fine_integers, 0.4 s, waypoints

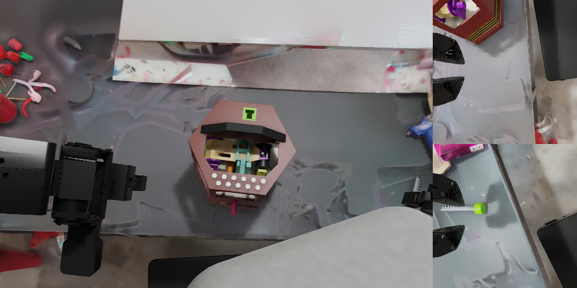R 255 -405 78, 12 -7 -99, 43 90 -1, 30. L 310 214 224, 20 -5 -98, 17 99 -1, 18. Camera 151 56 914, 31 -2 -95, -5 -100 0
25482,-40530,7821,6595,29309,-679,2970,30994,21404,22420,2521,29259,-418,1795

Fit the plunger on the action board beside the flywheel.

23834,-41505,6969,6717,29359,-746,3051,31004,21397,22419,2477,29261,-501,1777
